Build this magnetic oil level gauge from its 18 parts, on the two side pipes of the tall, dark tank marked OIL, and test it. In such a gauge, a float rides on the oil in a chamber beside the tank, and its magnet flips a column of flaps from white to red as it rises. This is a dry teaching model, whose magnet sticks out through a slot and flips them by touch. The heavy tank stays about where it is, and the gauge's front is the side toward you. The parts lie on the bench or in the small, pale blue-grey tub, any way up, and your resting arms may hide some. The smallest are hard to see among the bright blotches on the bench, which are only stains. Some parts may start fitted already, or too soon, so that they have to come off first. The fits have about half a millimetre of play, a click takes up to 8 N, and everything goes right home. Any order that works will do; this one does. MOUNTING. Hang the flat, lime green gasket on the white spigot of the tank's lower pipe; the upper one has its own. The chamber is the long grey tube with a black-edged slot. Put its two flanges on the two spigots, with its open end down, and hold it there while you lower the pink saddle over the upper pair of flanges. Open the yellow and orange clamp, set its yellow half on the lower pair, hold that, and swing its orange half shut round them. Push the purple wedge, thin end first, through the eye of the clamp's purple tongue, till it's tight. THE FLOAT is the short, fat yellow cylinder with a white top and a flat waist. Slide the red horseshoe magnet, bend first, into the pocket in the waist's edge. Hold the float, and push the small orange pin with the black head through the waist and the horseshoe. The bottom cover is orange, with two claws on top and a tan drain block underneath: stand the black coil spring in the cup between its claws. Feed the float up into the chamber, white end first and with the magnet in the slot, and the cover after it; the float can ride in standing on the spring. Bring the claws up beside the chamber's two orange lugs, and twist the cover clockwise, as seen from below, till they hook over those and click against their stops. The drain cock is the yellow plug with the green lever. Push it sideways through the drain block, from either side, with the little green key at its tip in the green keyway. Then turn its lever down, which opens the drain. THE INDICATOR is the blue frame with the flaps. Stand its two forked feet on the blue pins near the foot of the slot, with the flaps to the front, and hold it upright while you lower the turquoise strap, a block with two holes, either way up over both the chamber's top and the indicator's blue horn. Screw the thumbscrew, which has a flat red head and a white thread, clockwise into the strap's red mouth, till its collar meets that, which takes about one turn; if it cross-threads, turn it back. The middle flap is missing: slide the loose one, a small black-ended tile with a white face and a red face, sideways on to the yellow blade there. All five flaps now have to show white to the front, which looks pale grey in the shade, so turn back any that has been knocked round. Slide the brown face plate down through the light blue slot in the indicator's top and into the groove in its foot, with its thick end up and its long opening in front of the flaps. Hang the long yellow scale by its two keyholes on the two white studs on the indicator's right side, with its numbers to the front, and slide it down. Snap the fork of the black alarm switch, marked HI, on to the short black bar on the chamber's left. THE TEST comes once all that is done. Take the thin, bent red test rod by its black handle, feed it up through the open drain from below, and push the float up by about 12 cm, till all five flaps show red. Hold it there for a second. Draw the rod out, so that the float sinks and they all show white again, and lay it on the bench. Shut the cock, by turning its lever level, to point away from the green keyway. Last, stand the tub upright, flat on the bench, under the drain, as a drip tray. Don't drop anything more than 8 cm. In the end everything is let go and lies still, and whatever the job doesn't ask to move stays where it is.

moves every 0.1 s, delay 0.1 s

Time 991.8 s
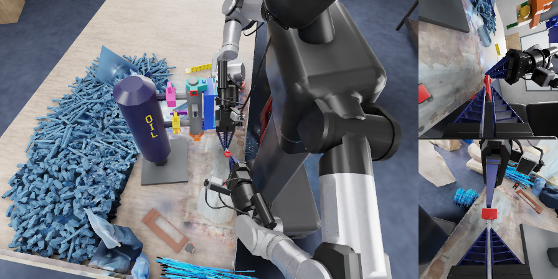C558 R514696361504555416407470477007e527627479 L517692353475529592520408535014e555620251

L499504504
L499503504
L499503504
L499503505
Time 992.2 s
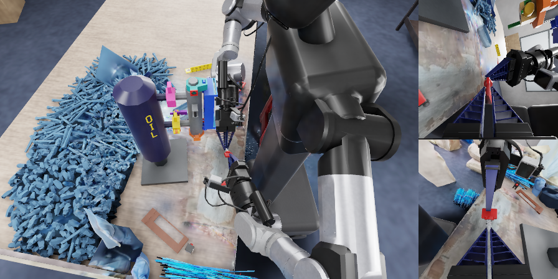C558 R514696361504555416407470477007e527627479 L516693355475529592520408535014e555622252

L499503505
L500503504
L500503502500500499485
L500502501501500499485
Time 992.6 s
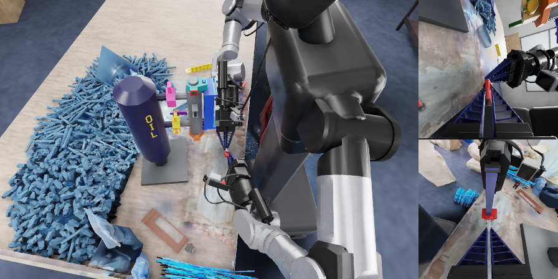C558 R514697362504555417407471476007e527627479 L516694357475530592520409535007e554623252

L501500501501501499494
L501500500500500499494
R500498499 L501500500500500500494
R500498499
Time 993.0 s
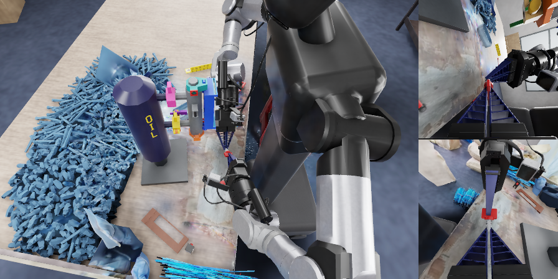C558 R514697362504555417407471476007e527627479 L515694357475529592520408535006e554624253

hold
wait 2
R500499499499500500514
R500499499499500500510
R500500499500500500506
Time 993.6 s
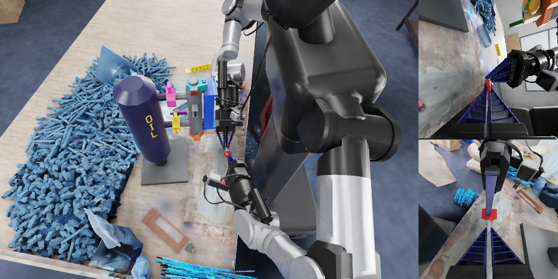C558 R514696361504554416407470477017e527627479 L516694357475529592520408534006e554624253

hold
R500502502
R500502502
R500502502
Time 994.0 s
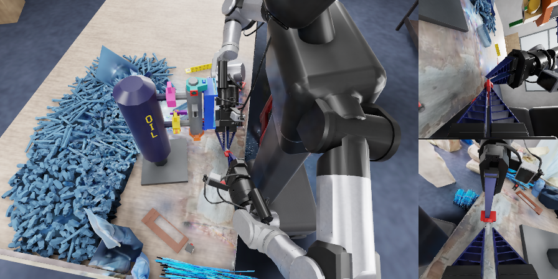C558 R514696361504554416407470477017e527627479 L516694357475529592520408534007e554624253

R500502502
R499501501
hold
hold
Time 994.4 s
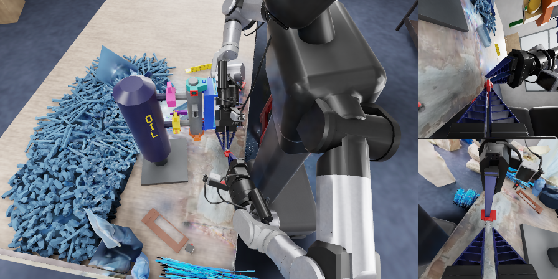C558 R514696361504554416407471477017e527626479 L516694357475529592520408534007e554624253

hold
R500494510 L500503492502499496494
R499487519 L501507484503498492494
R499488518502496507505 L499498481505497487494
R499492512503492513505 L497485484507496484494
R499494509503492514500e498486504 L495474487507496484494
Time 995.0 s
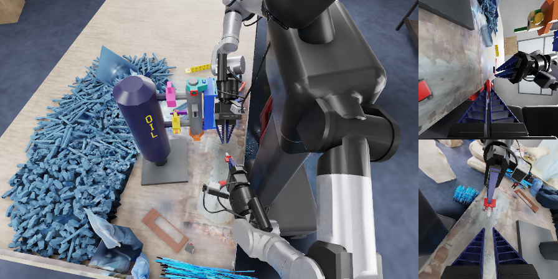C558 R514693368503557418412463471020e527618483 L515693350476526593503404528006e553620251

R497495508503493513500e497487503 L495468489507497485494
R499495505502494509500 L496471494506498489494
R498497505503495509500 L495471495505499491494
R498498505503494510500 L494466495506499489494
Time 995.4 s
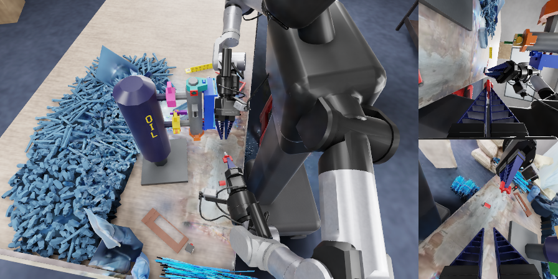C558 R512691371500561421422450462021e526614484 L513681346477523594485403520007e552611249

R497497505502494510500 L492463494506499489494
R498498504502496506500 L496476497504499493494
R498499503502497506500e495492500 L495476498503499494494
R496498504502495509500e495491500 L493468497505499491494
